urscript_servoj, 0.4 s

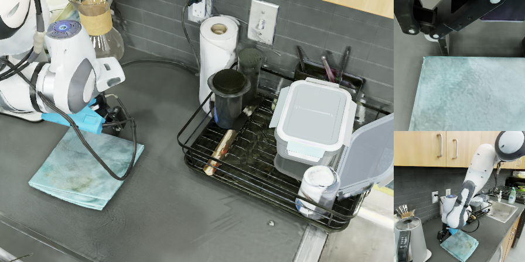R joints 13 45 -1 -118 -4 171 12, 582 125 -1, 13 1 -99, 7 -100 0, 89. Camera -51 -419 918, 60 27 -76, 41 -91 0
servoj([0.2255, 0.7841, -0.0219, -2.0553, -0.0708, 2.9795, 0.2144])
rq_move(0)

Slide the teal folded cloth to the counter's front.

servoj([0.2283, 0.6976, -0.0333, -2.2289, -0.0767, 3.0570, 0.2130])
